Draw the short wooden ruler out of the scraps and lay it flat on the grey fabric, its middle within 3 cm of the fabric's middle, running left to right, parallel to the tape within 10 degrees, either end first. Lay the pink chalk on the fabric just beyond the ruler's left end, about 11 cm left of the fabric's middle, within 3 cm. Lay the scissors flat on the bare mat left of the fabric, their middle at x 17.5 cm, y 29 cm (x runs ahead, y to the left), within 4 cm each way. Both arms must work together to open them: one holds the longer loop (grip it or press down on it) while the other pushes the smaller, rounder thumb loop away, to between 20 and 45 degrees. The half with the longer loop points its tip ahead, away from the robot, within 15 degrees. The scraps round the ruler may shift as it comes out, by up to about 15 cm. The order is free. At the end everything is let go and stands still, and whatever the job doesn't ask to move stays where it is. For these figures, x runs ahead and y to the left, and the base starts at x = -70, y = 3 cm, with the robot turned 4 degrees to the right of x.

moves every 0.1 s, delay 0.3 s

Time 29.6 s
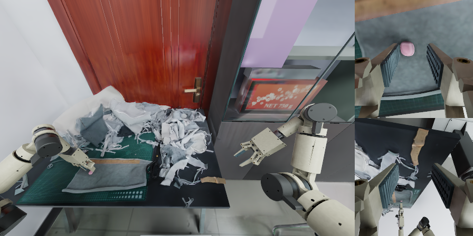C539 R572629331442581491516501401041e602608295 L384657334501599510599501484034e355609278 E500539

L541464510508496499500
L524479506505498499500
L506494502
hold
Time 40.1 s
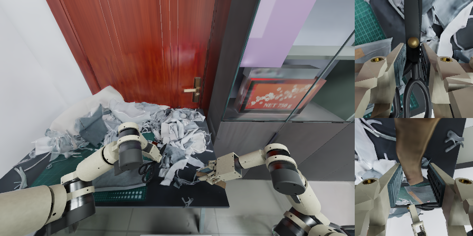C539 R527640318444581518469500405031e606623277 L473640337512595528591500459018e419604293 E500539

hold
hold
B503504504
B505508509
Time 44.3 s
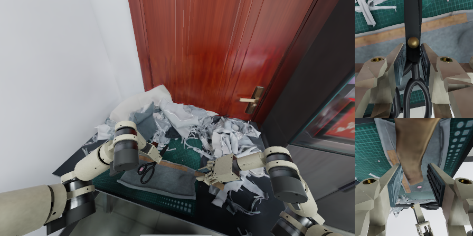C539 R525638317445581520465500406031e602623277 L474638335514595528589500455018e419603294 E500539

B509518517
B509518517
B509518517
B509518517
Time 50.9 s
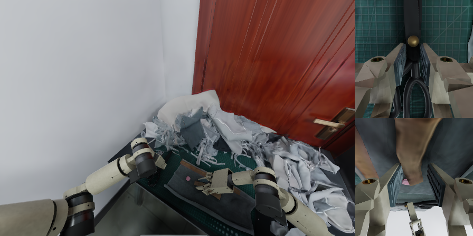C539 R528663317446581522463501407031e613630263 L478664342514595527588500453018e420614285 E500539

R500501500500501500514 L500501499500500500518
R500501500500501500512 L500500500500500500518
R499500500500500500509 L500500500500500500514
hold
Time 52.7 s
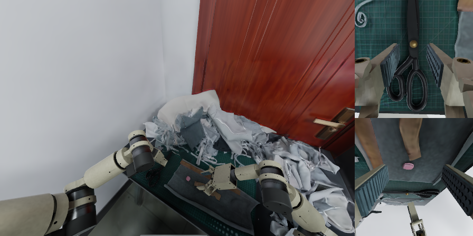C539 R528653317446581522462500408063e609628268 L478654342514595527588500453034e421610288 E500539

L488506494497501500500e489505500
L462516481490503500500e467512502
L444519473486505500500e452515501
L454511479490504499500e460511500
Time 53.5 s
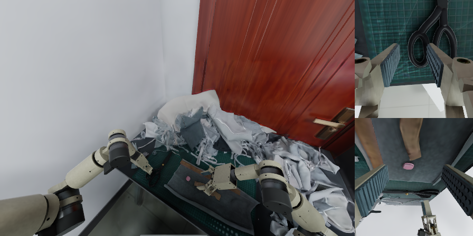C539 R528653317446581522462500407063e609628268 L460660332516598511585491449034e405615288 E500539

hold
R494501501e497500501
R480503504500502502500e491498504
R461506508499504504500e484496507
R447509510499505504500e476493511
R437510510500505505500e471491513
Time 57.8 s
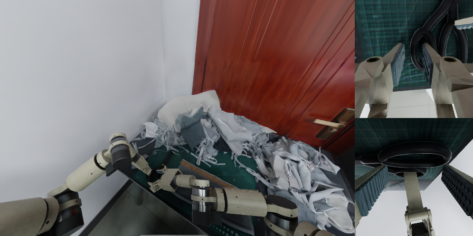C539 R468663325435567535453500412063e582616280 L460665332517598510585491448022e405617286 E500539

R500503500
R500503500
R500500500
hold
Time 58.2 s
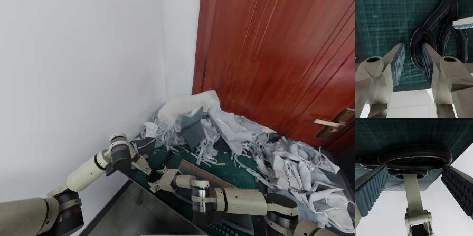C539 R468663325434567535453500412064e582615281 L459665333517598510585491448022e405617286 E500539

hold
hold
R500502500
R500502500
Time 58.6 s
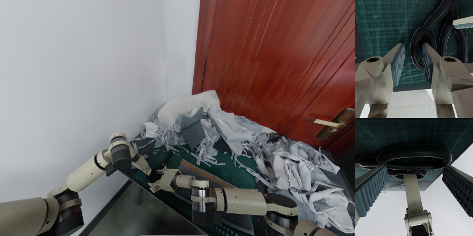C539 R468663325435567535453500412065e582615281 L459665333517598510585491448022e405617286 E500539

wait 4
L498500503500504500500
L497500506500508500500
L495500510500511500500
L494500512500515500500
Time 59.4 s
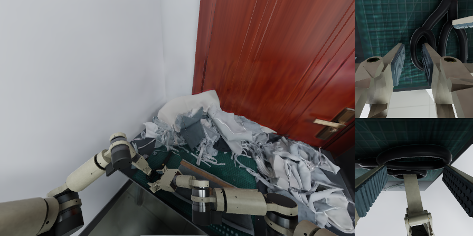C539 R468664325434567535453500412065e582615281 L459665333517598510584491447022e404617287 E500539

L496499509500510500500
L496499509500509500500
L497500512500514500500
L497499511501511500500
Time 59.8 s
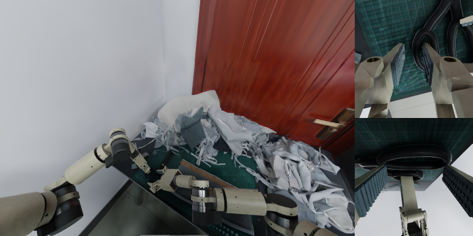C539 R468664326434567535453500412065e582615281 L458665336519598507573490433021e401613290 E500539

L497499510501510500500
L498500510500512501500
L498499510500510501500
L499499506500506500500
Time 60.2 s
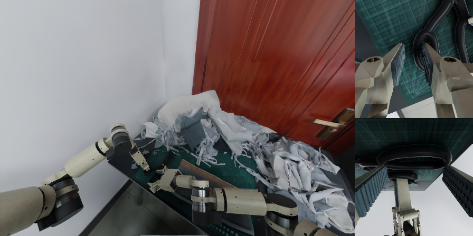C539 R468663326434567535453500412065e582615281 L457665341520598504561491421021e400609294 E500539

L500500505500506500500
L500500507500507500500
L500499506500506500500
L500486502
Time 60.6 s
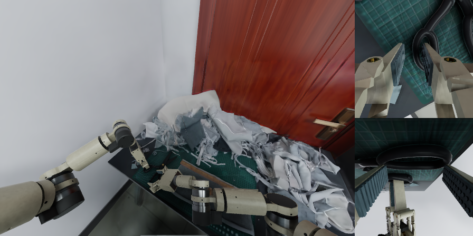C539 R468663326434567535453500412065e582615281 L456665344519598501549491413021e400604297 E500539

L500473500
L500482501
L500496501
L500500500
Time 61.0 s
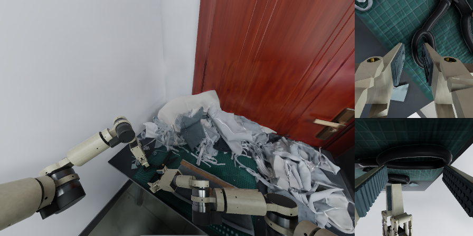C539 R468663326434567535453500412065e582615281 L456661345519598499543491410021e401601299 E500539

hold
R500492500 L500490501
R500483500 L500480501
R509470491 L501469500
R519461482 L501463500
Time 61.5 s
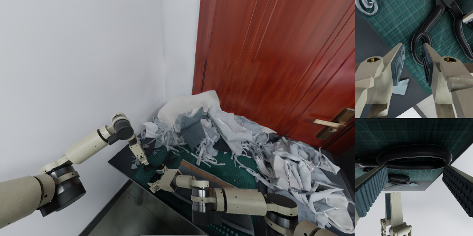C539 R468663325435567535452500412065e583615281 L456658345519598499543491410021e401599300 E500539

R522458480 L501464501
R523458480 L500468501
R513476489 L500483501
R502494497e501503497 L501495501
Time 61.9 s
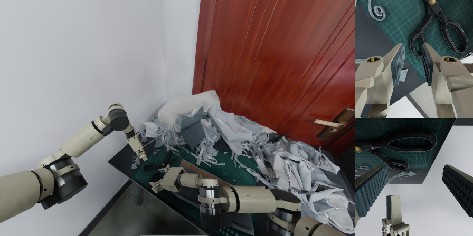C539 R474650320435567535452500412065e586614284 L456645345519598499543491410021e402593302 E500539

Re499504496
hold
hold
hold
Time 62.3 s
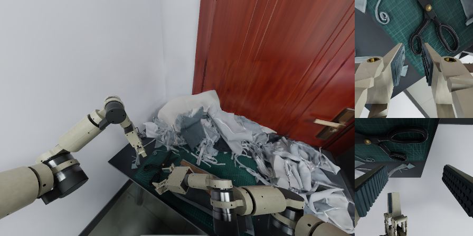C539 R478641316435567535452499412065e589614285 L456639345519598500543491410021e403590304 E500539

hold
hold
hold
hold
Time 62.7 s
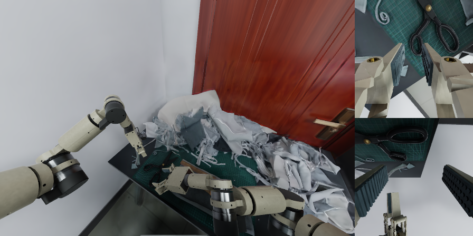C539 R478641316435567535452500412065e589614285 L456638345519598500543491410021e403590304 E500539

hold
hold
hold
hold
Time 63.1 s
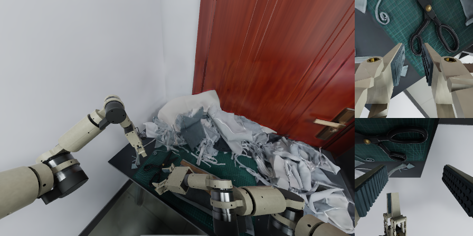C539 R478642316435567535452500412065e589614285 L456638345519598500543491410021e403590304 E500539

hold
hold
hold
hold
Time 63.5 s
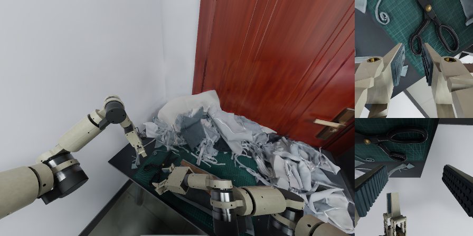C539 R478642316435567535452500412065e589614285 L456638345519598500543491410021e403590304 E500539

done
